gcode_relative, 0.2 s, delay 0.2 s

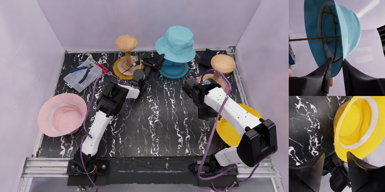R 194 -286 155, 16 -54 -83, -16 -84 52, 45. L 553 -66 172, 81 -49 31, -16 32 93, 20. Camera -156 16 958, 50 2 -86, 0 -100 -2

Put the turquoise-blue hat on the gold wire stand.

T1 G91 G1 X0.0 Y0.0 Z0.0 A0.0 B0.0 C0.0 S44.5
T2 G91 G1 X-0.1 Y0.7 Z-0.2 A0.0 B0.0 C0.0 S20.3
